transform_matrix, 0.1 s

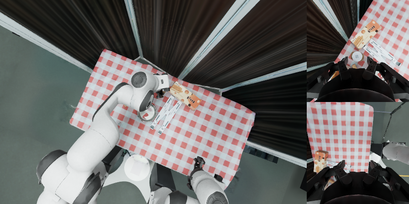R 328 -257 316, -2 -2 -100, -100 0 2, 85. L 674 41 183, 16 -30 -94, -87 -49 1, 65. Camera 531 37 1143, 4 2 -100, 37 -93 0
right matrix: 0.004 -1.000 -0.017 0.328 -1.000 -0.003 -0.020 -0.257 0.020 0.017 -1.000 0.316; gripper: 0.085
left matrix: 0.464 -0.872 0.158 0.674 -0.820 -0.490 -0.295 0.041 0.335 0.007 -0.942 0.183; gripper: 0.065

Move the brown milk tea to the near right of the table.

left matrix: 0.464 -0.871 0.160 0.680 -0.819 -0.490 -0.297 0.037 0.337 0.007 -0.941 0.164
